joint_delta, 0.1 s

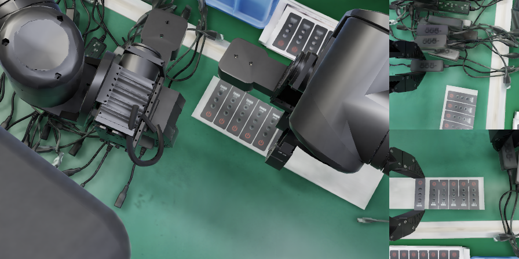R joints -92 -39 106 -122 -51 72 30, 365 -123 25, -1 0 -100, 100 10 -1, 71. L joints -91 33 -118 -143 163 -39 77, 240 52 37, -3 7 -100, 24 -97 -7, 26. Camera 138 -98 750, 20 13 -97, 57 -82 1

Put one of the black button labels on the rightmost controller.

R491497495495497503503490 L498496506494502495504489
